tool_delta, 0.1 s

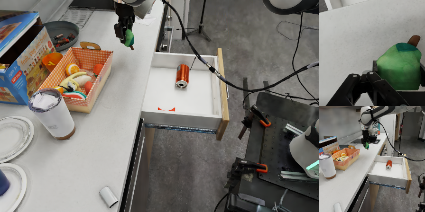R -136 506 784, -8 99 9, -33 6 -94, 59. Camera 809, 0 77 64, 100 0 0

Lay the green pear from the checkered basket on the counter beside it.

R495480544495505499460
